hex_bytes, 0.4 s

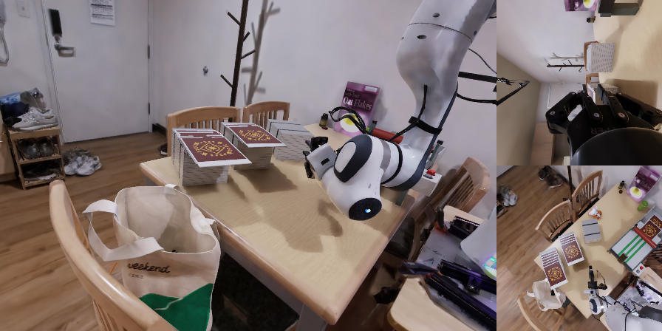R 240 279 791, -15 1 99, -1 100 -1, 31. Camera 439, 7 42 90, 99 -15 0

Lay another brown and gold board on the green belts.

5C386C85B8006627FEA74
